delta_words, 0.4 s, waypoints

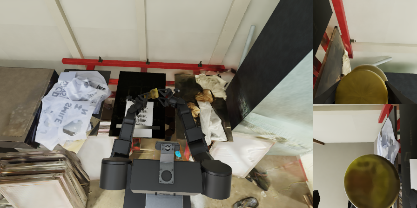R 44 1066 708, -87 1 49, 1 100 0, 99. L -43 1079 701, 56 5 83, 4 -100 3, 48. Camera 1238, 2 86 51, 100 -2 0

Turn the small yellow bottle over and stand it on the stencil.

R right 47 near 17 tipaway 0 open 1 L left 9 down 1 near 3 tipnear 2 cw 1 tipleft 13 close 18
